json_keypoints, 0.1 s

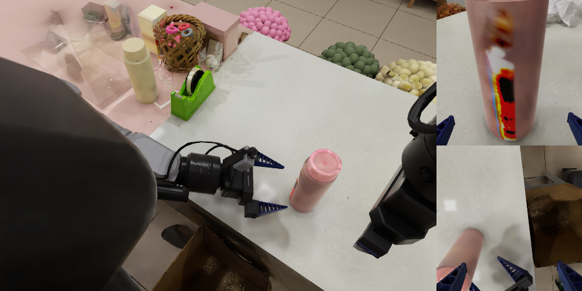R 372 -234 286, 0 -5 -100, -100 -1 0, 82. L 441 -66 78, 62 -76 -17, -77 -63 0, 102. Camera 110 -165 716, 41 38 -83, 68 -74 0
{"right": {"points": [372.2, -227.8, 406.1, 423.4, -233.7, 286.2, 321.1, -235.0, 286.2]}, "left": {"points": [365.8, 25.8, 98.4, 393.4, -104.4, 77.7, 488.0, -26.9, 77.8]}}

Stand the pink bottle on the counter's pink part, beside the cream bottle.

{"right": {"points": [372.0, -228.1, 406.2, 423.5, -233.9, 286.4, 320.7, -235.1, 286.4]}, "left": {"points": [378.1, 11.7, 95.5, 405.4, -118.7, 74.4, 500.7, -40.7, 75.1]}}
